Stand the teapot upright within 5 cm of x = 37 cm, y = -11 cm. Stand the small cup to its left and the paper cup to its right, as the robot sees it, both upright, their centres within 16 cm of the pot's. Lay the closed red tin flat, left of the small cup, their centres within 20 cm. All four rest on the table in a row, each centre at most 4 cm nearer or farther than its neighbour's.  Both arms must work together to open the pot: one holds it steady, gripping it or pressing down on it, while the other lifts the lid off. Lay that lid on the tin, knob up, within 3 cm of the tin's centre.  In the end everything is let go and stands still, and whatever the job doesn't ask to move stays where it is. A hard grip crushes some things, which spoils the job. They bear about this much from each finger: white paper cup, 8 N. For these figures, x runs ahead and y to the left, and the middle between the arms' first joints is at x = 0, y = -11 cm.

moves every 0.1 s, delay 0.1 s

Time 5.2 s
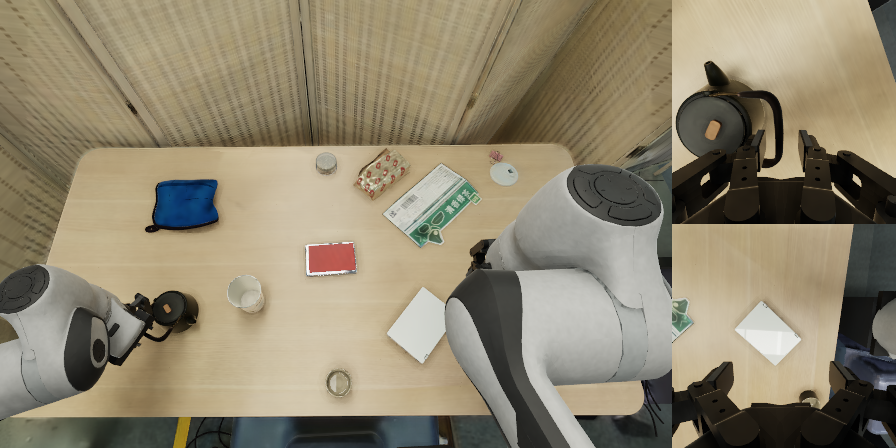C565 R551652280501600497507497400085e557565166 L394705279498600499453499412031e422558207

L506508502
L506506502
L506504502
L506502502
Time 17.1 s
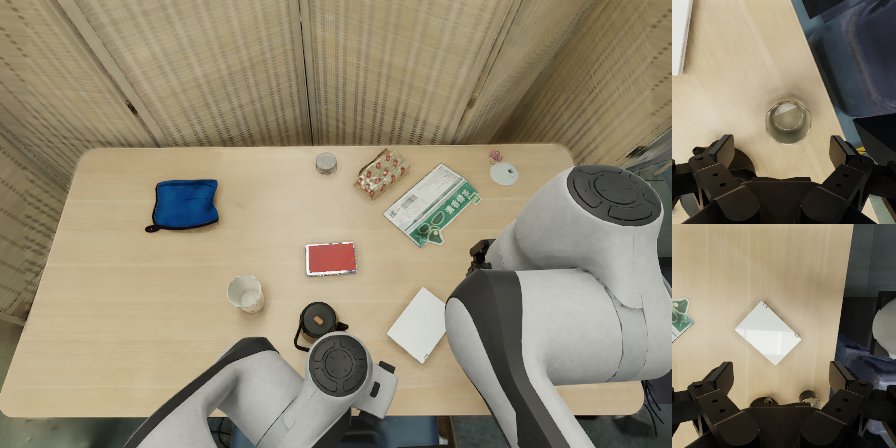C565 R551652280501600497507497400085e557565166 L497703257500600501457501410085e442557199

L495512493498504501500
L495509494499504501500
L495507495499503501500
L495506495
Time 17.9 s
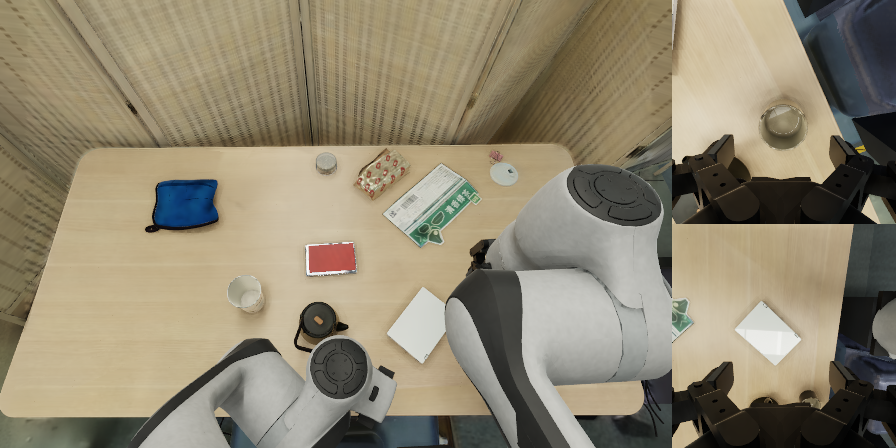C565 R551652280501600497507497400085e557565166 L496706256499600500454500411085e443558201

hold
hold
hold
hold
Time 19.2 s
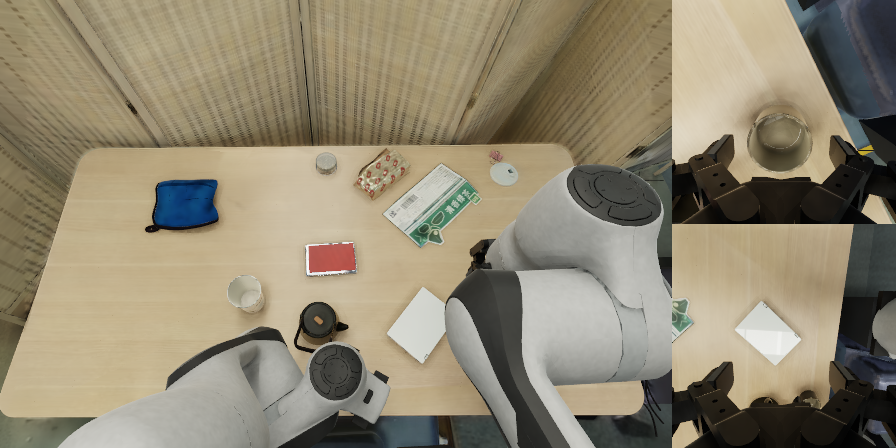C565 R551652280501600497507497400085e557565166 L496718256499600500451500413085e447561218

L507504503500497500460
L506502502500497500460
L506501502500497500460
L506501502500497501460
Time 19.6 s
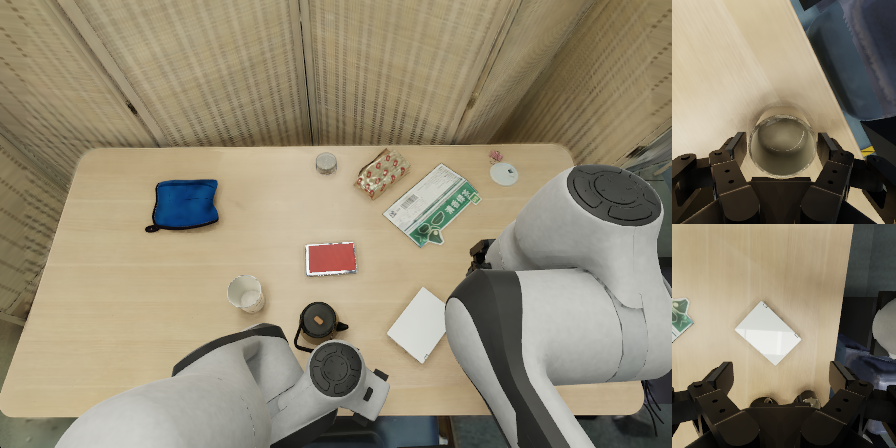C565 R551652280501600497507497400085e557565166 L496719256500600500451500413055e448562220

L506501501500497501460
L505499501500498501460
L504496500499499501460
L502489500499499501460
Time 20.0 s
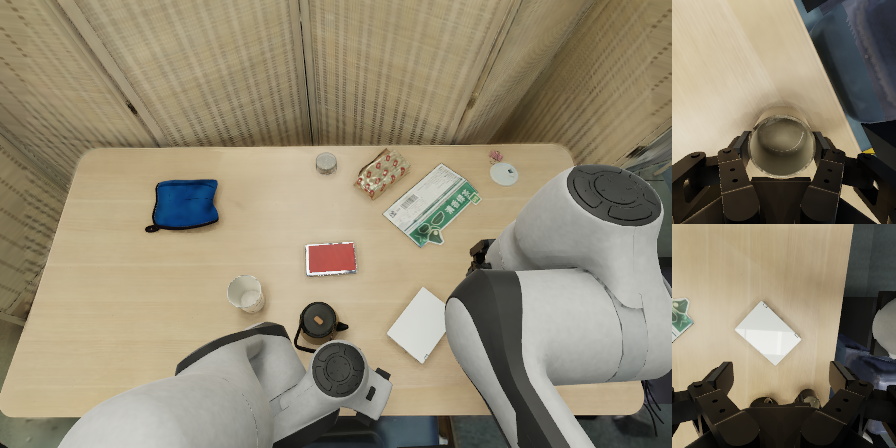C565 R551652280501600497507497400085e557565166 L497719257500600501453501412053e448562220

L501481500
L498470500
L495459502
L492464503501502502490
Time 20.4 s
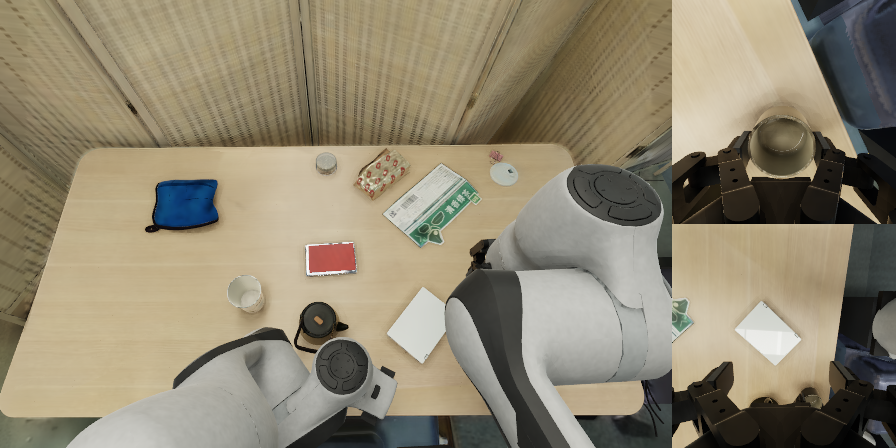C565 R551652280501600497507497400085e557565166 L500713256501600499455499411053e447561215

L491472502502502502490
L490483500501502502490
L489491497
L489495495
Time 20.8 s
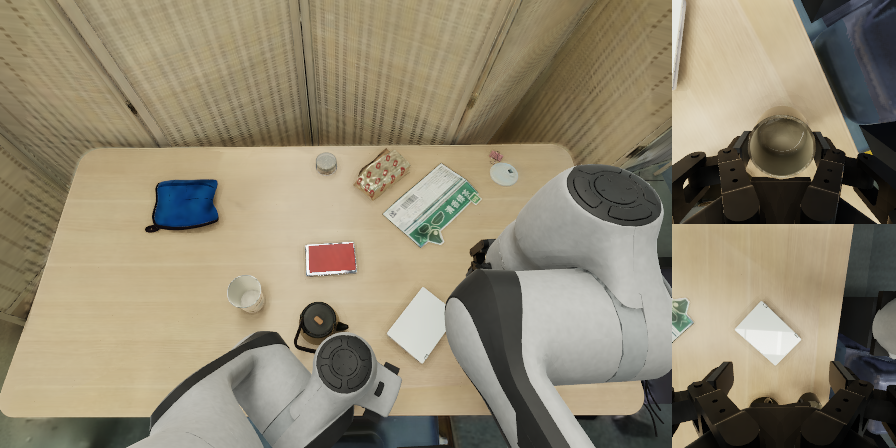C565 R551652280501600497507497400085e557565166 L500709258501600501454501411053e445559208

L490496495
L491495497
L494495499
L496496500
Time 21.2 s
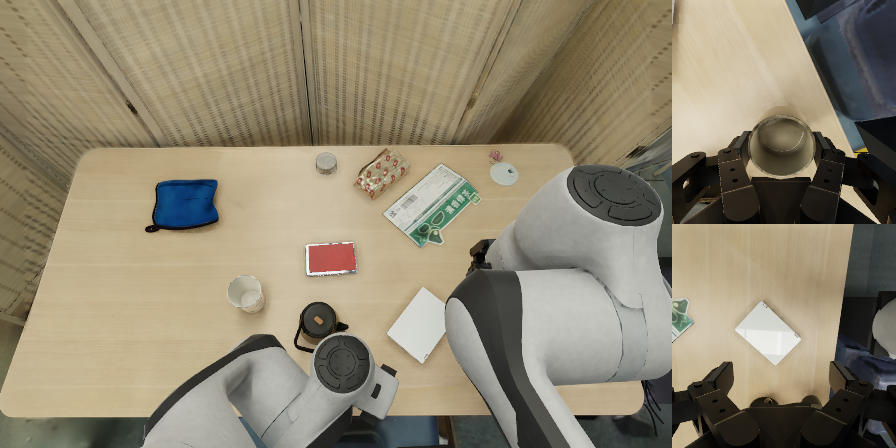C565 R551652280501600497507497400085e557565166 L498708256500600499453499412053e445558206

L499498501
hold
hold
L501502500
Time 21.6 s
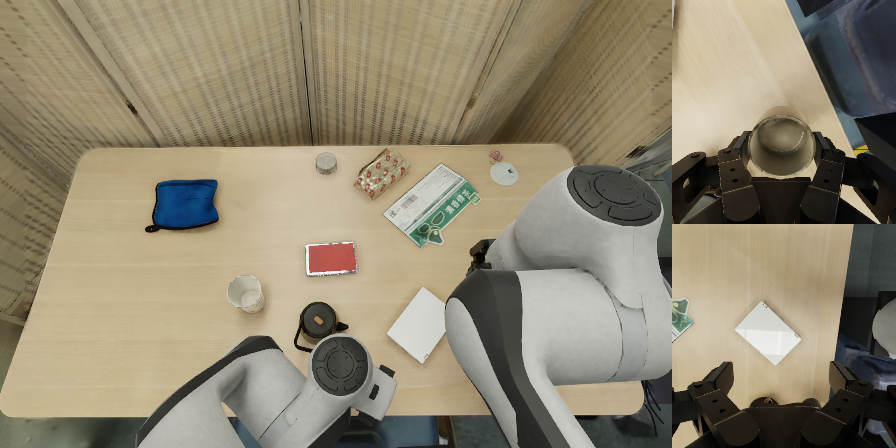C565 R551652280501600497507497400085e557565166 L497707257499600500453500412053e444558204

L501502500
L501502500
L501502500
L501502500
L501502500
L501502500
L501492500
L501483500
L496462504
L492443508
L480437518
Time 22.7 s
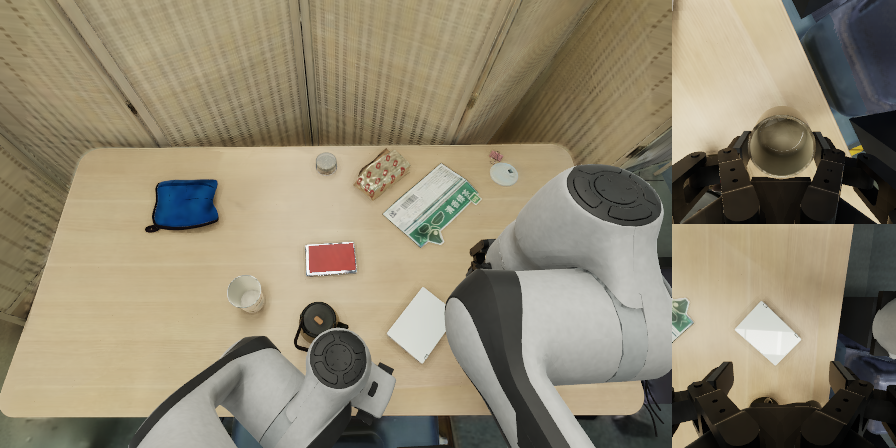C565 R551652280501600497507497400085e557565166 L496703257499600497454497411053e442558199

L468438525504501499490
L461453527503500499490
L458468526
L460480524
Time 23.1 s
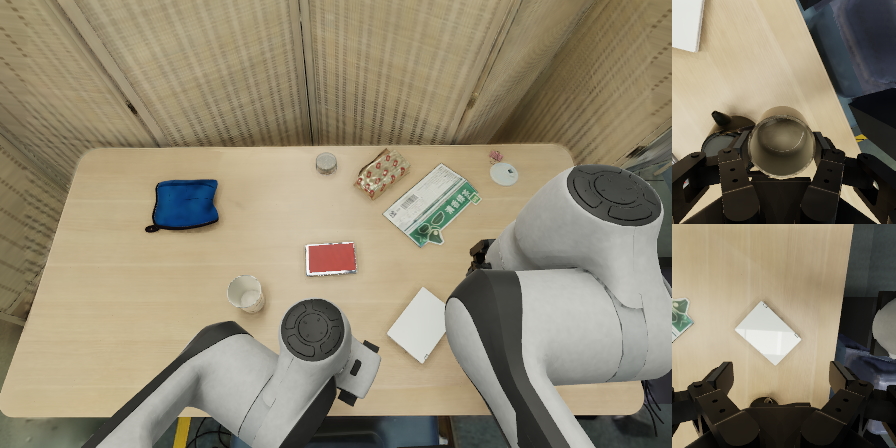C565 R551652280501600497507497400085e557565166 L487688265499600499454499411053e435557186

L459491523
L458497524
L459500524
L460507524
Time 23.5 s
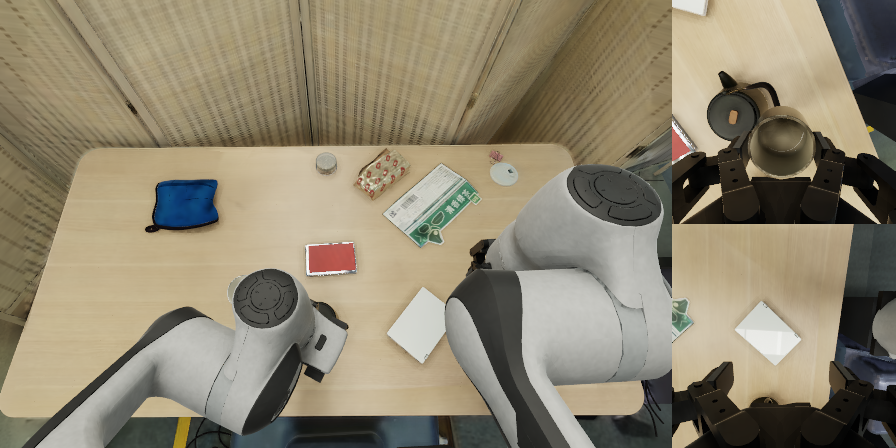C565 R551652280501600497507497400085e557565166 L475686273500600499455499411053e434557185

L462514524
L466520524
L473531522
L480540519
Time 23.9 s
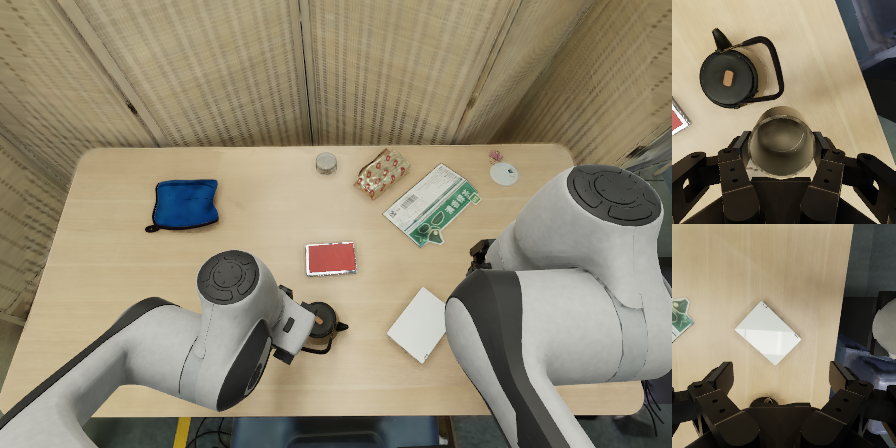C565 R551652280501600497507497400085e557565166 L463691279500600499455499411053e434557193

L485544516
L491548512
L494547510
L497543509
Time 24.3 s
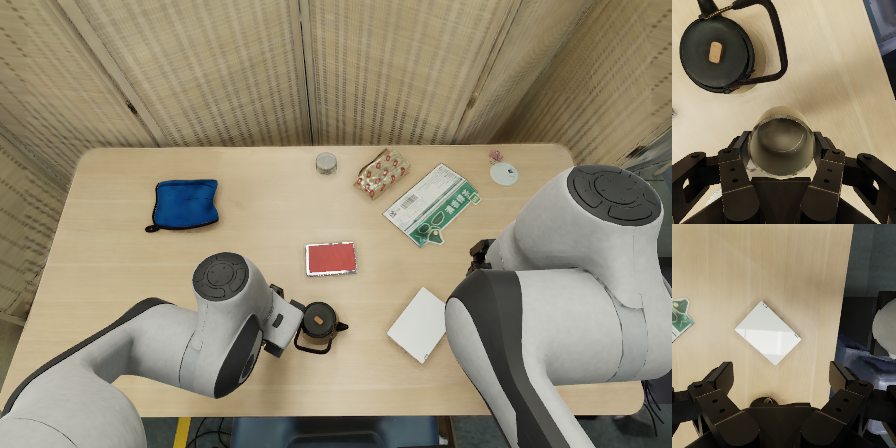C565 R551652280501600497507497400085e557565166 L460702281499600498454498411053e436557204

L498537508
L500525508
L501520509
L502516510503499500490
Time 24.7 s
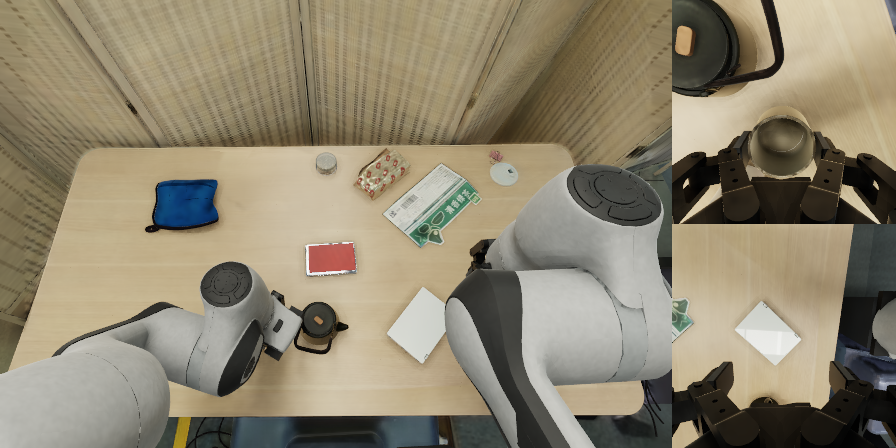C565 R551652280501600497507497400085e557565166 L459712280499600497452497412053e437559216

L503514510503499500490
L503514510503498500490
L503512509503498500490
L503512510503498500490
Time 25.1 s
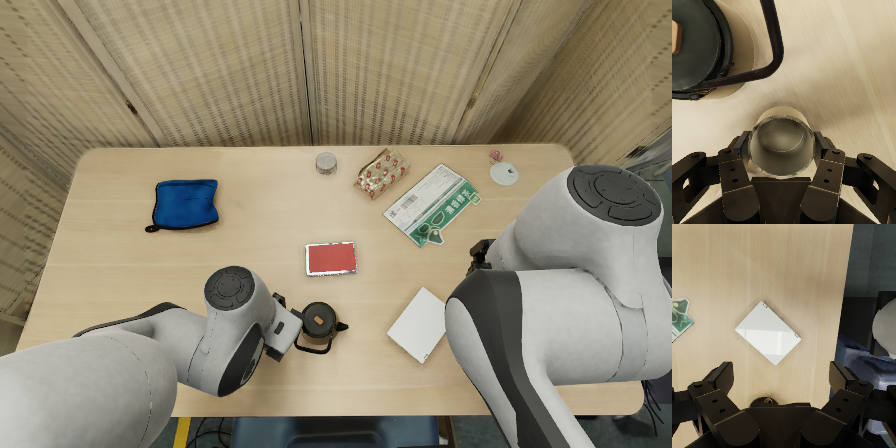C565 R551652280501600497507497400085e557565166 L459715281499600498452498412053e437560220

L503512509502498500490
L504512509502498500490
L504510509502498499490
L505507509503498499490
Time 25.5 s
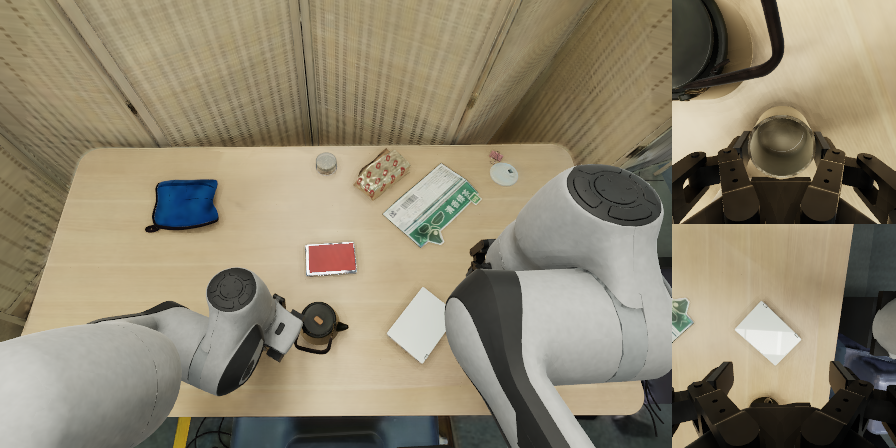C565 R551652280501600497507497400085e557565166 L458718281499600497452497412053e437561223

L504504509503498499490
L504502509503498500490
L504501509503498500490
L504501508503498500490
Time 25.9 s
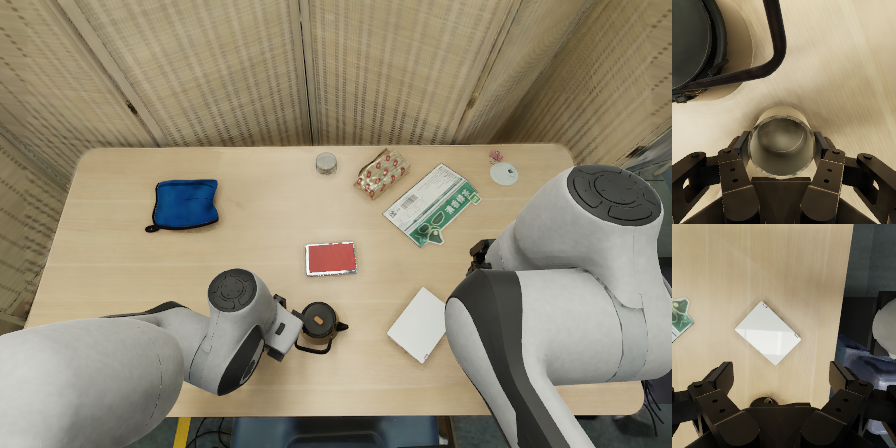C565 R551652280501600497507497400085e557565166 L459718281499600498453498412053e437562225

L504502506
L504502503
L503501501
L502501500
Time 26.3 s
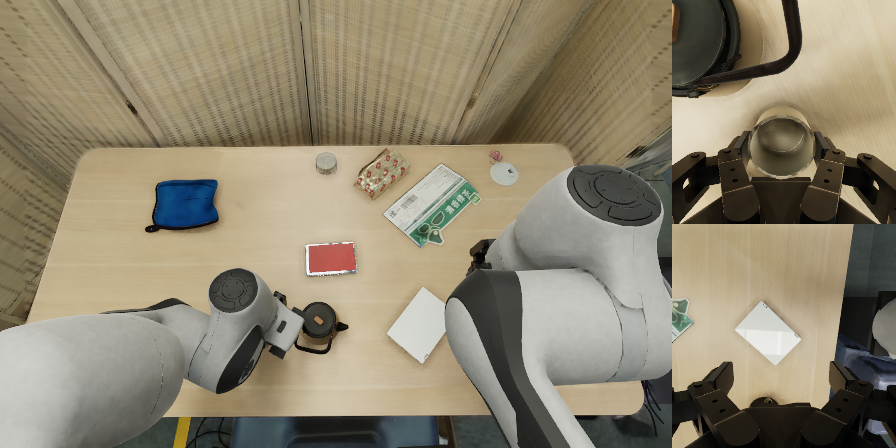C565 R551652280501600497507497400085e557565166 L459719283499600500454500411053e437562225

L502501500
L502501500
L502501500
L502501500
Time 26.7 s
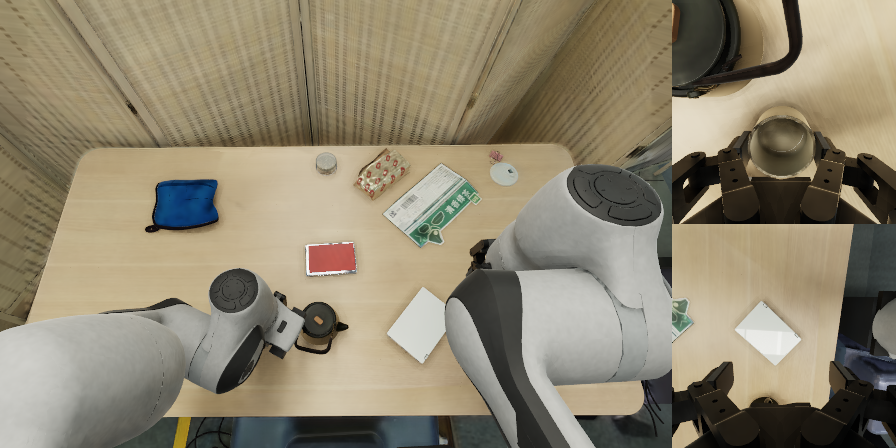C565 R551652280501600497507497400085e557565166 L459719283499600500454500411053e438562225

L502501500
hold
hold
hold
L500500499499501500532
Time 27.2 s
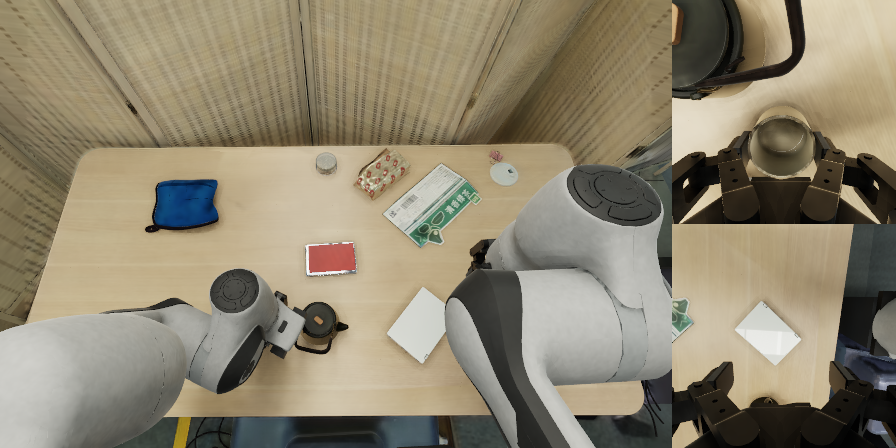C565 R551652280501600497507497400085e557565166 L459719283499600500454500411053e438563226

L500500499499501500532
L500496499499501500532
L500491500500501500524
L499480500500500500516
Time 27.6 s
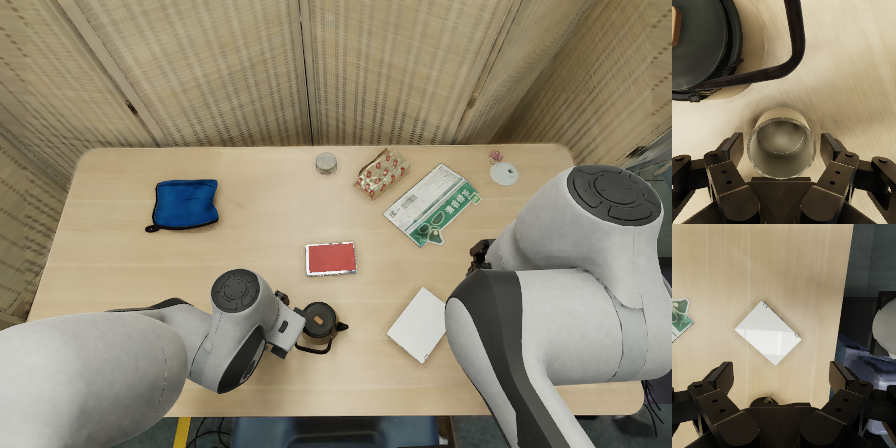C565 R551652280501600497507497400085e557565166 L460719283499600500454500411081e438562225

L498469500500500500507
L501460505498497501500
L503453509497494502500
L510458520496491502500
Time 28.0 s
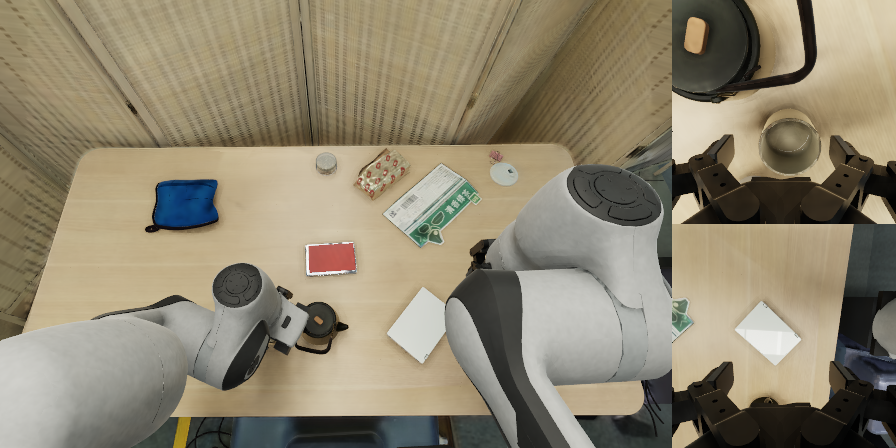C565 R551652280501600497507497400085e557565166 L462713285499600499456499410085e438561222

L517467527495489502500
L521477529494488502500
L524488531493487502500
L526496533492486502500
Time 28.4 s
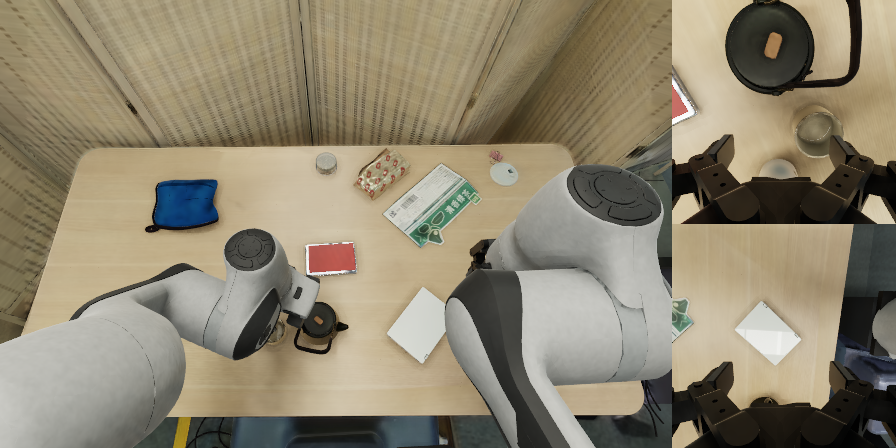C565 R551652280501600497507497400085e557565166 L468705294498600497467497406085e438561221

L526501534492487502500
L526504536491487502500
L526504538491487502500
L524503538492487502500
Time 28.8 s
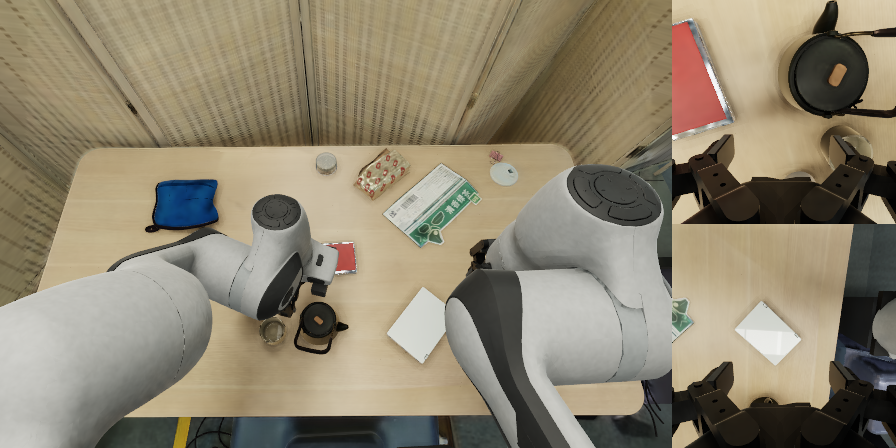C565 R551652280501600497507497400085e557565166 L476706304498600491480491403085e441565231

L525502539492487502500
L524501539492487502500
L522500537492488502500
L516498528494491501500
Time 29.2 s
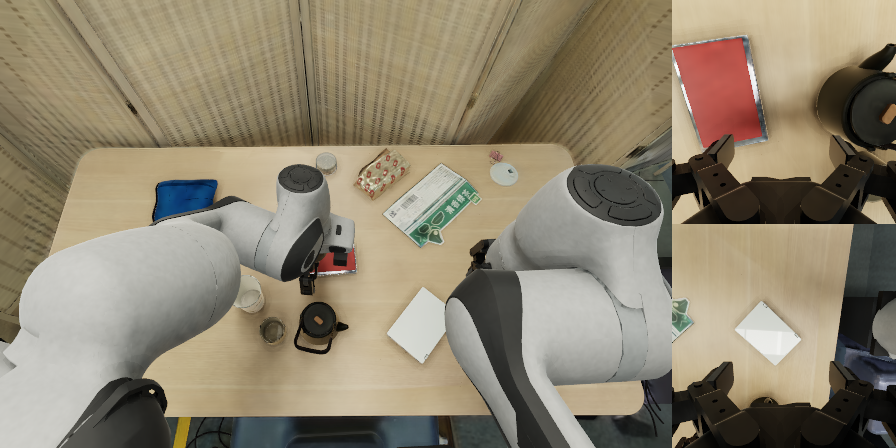C565 R551652280501600497507497400085e557565166 L484709315499599485492485401085e444572241

L513497524494492501500
L511495520495493501500
L511493518495494500500
L510491516495494500500
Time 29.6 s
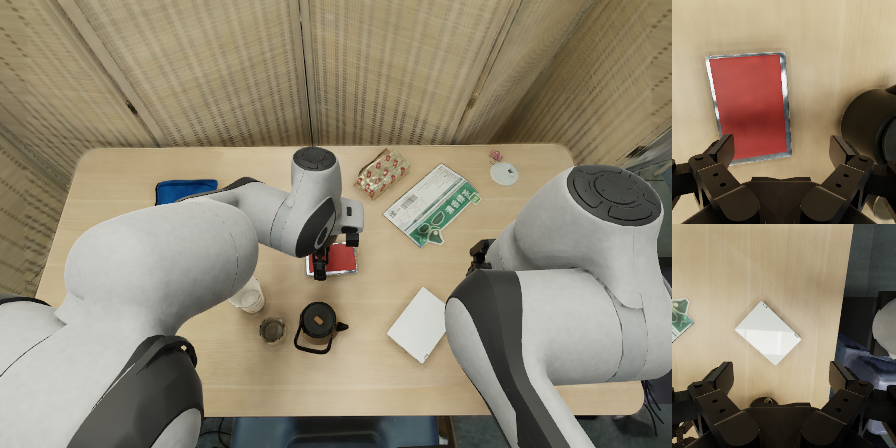C565 R551652280501600497507497400085e557565166 L488711322499598482499482402085e446577248

L509491514495495500500
L507490511496496500500
L506490510496496499500
L506489508496496499500
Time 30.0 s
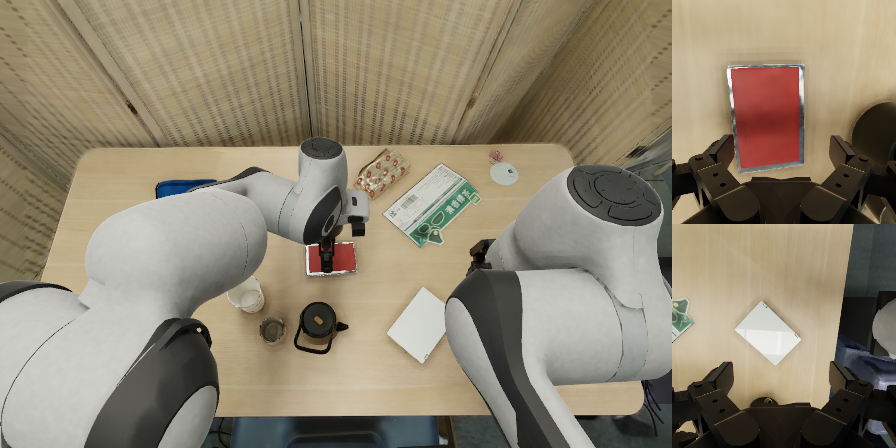C565 R551652280501600497507497400085e557565166 L491712326499598481503481402085e447580251

L506488508496496499500
L505488507496497499500
L503487505497498499500
L502487503497498499500
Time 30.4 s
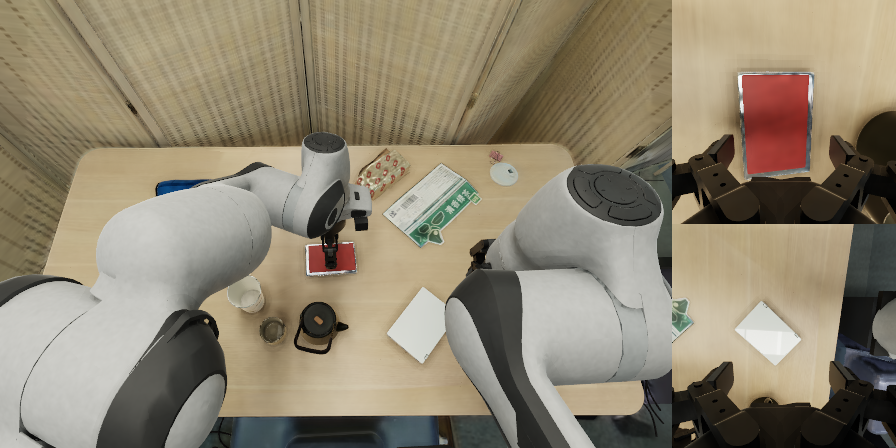C565 R551652280501600497507497400085e557565166 L492712328500598479506479402085e448582253

L500486501497498500500
L500486499497499500500
L500486499
L500486499
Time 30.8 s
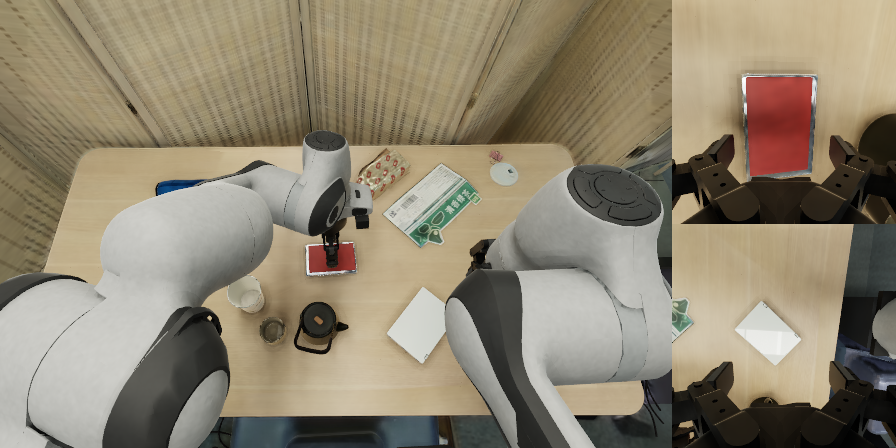C565 R551652280501600497507497400085e557565166 L493712328500598478507478403085e448583254

L499487500
L499489500
L498492498
L498495497
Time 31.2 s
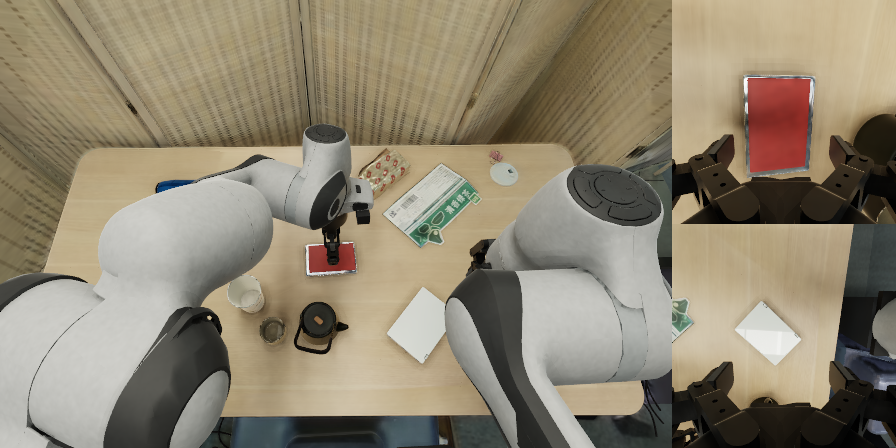C565 R551652280501600497507497400085e557565166 L493710329501597477508477403085e448583253

L498497497
L499499497
L498500497
L498501497
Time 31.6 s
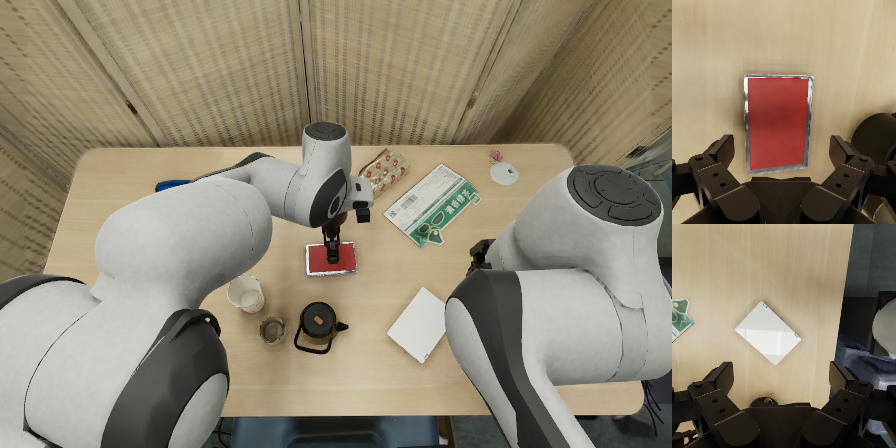C565 R551652280501600497507497400085e557565166 L493709329501597477507477403085e448582253

L498501497
L499500498
hold
hold
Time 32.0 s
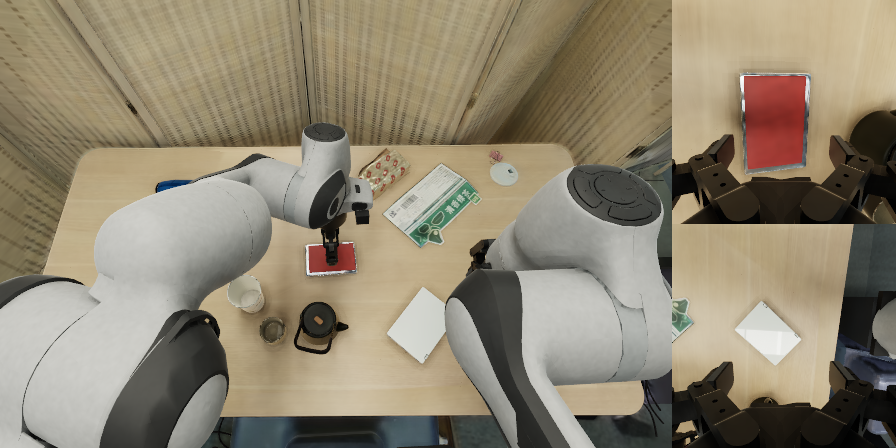C565 R551652280501600497507497400085e557565166 L492709328500597476507476403085e448582253

hold
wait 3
L501514502
L500526504
L501533505
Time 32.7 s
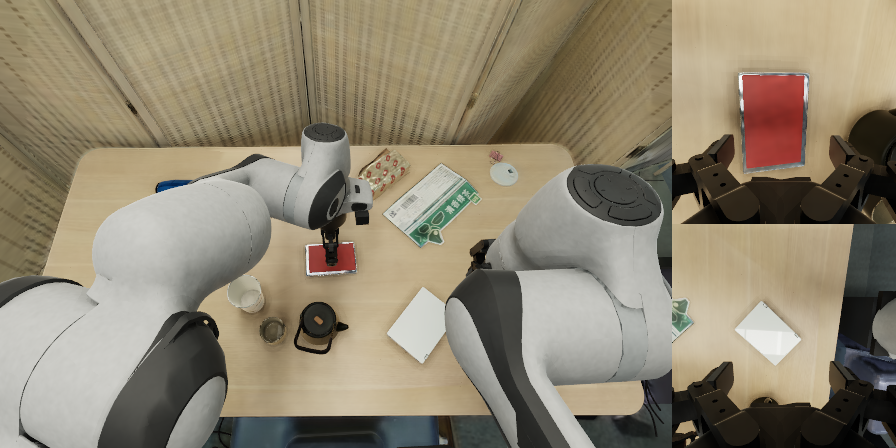C565 R551652280501600497507497400085e557565166 L492710327500597476507476403085e448583253

L501538506
L502534507
L503529507
L503521508
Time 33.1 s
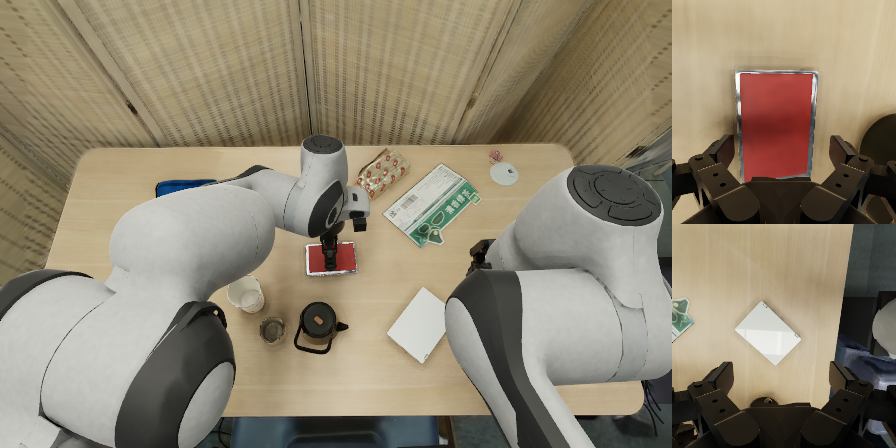C565 R551652280501600497507497400085e557565166 L491718327501597476507476403085e448585255

L504516509
L504512509
L504511509
L504509505
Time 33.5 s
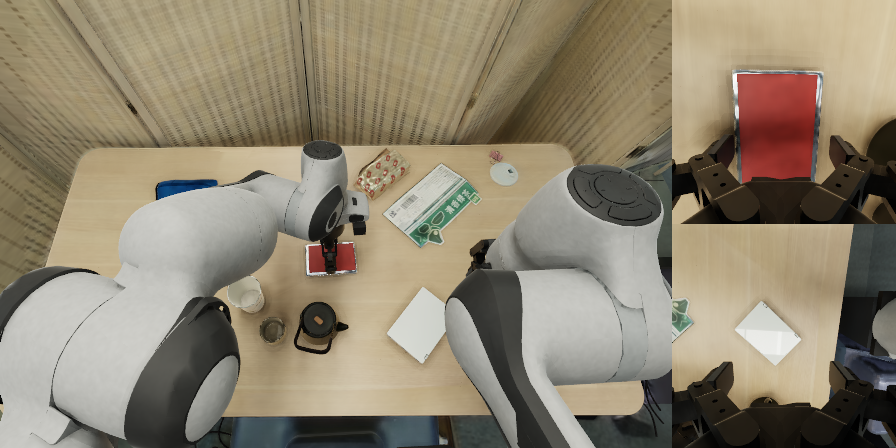C565 R551652280501600497507497400085e557565166 L492720326501597476507476403085e449586256

L504508501
L504508497504501500500
L503508493506501500500
L502507490508501501500
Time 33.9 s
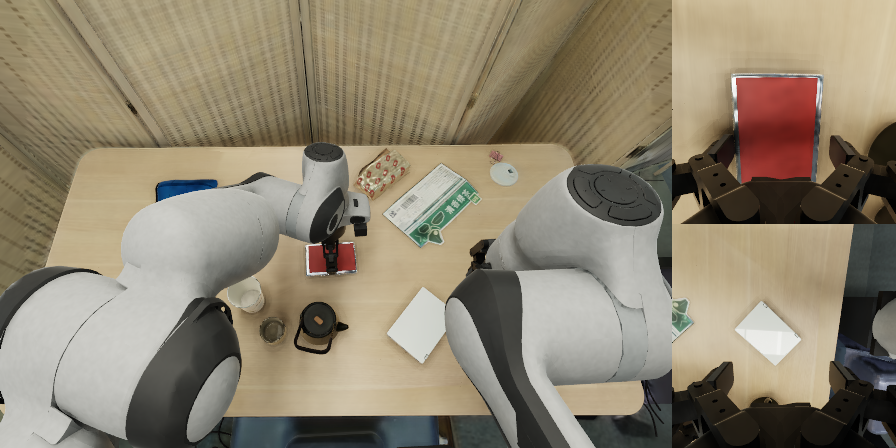C565 R551652280501600497507497400085e557565166 L493721326501598478506478403085e449586256

L500504489509500501500
L498502491508500502500
L497501491509500503500
L497502492511499503500
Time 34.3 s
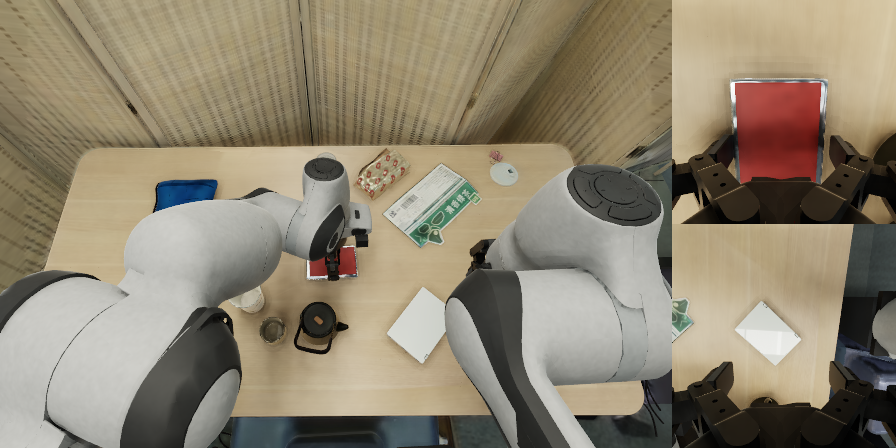C565 R551652280501600497507497400085e557565166 L493723323502599486504486401085e450583253

L498504494513498503500
L498505494514498503500
L499504495510498503500
L499502496506498502500
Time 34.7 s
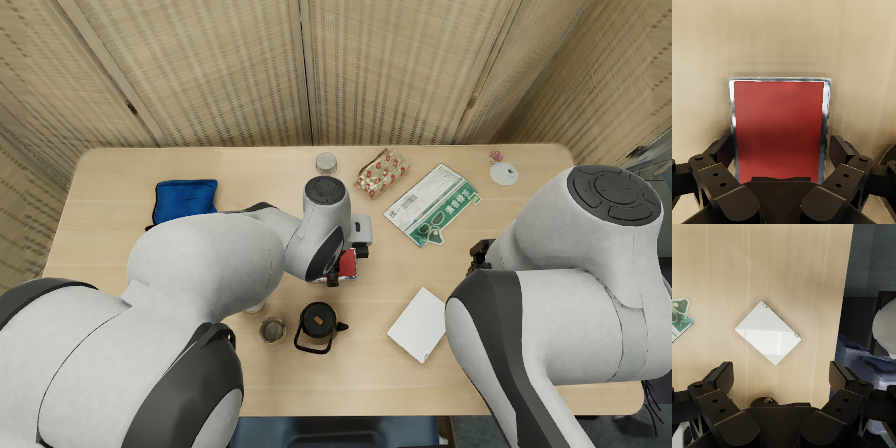C565 R551652280501600497507497400085e557565166 L493724322501600497505497400085e451581251

L500500498503498502500
L499499501502499501500
hold
hold
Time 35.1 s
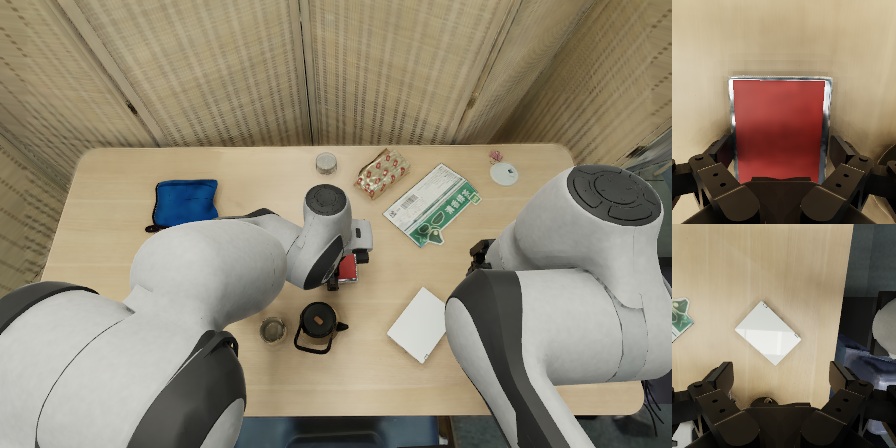C565 R551652280501600497507497400085e557565166 L493724321500600498505498400085e452581250

hold
hold
hold
hold
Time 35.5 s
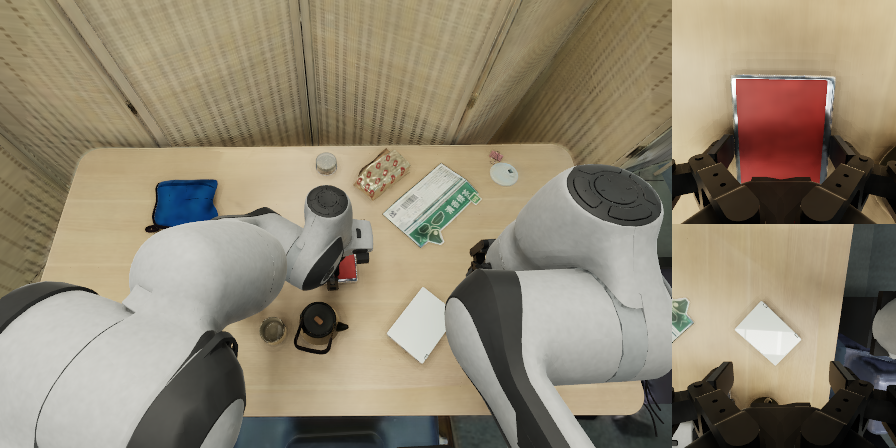C565 R551652280501600497507497400085e557565166 L493724322499600499506499400085e452581250

L501501500500500500460
L501500500500500500460
L501501500500500500460
L501502500500500500460
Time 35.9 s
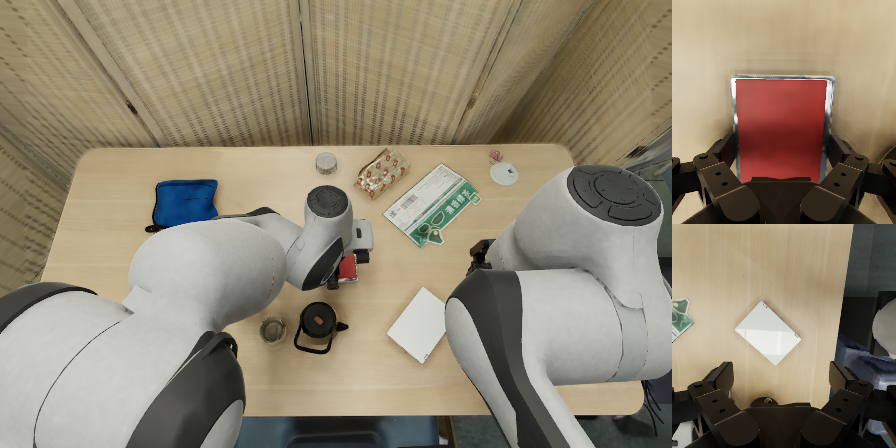C565 R551652280501600497507497400085e557565166 L492724322499600500506500400080e452581250

L501499500500500500460
L501496500500500500460
L501489500
L501481500
L501469500
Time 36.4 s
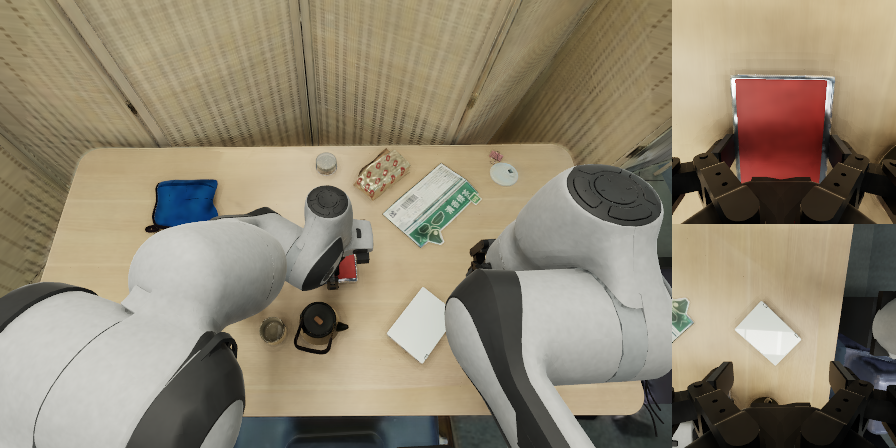C565 R551652280501600497507497400085e557565166 L493723322499600500506500400080e452580249

L500460498
L499466496
L498476494
L497487493497499500490
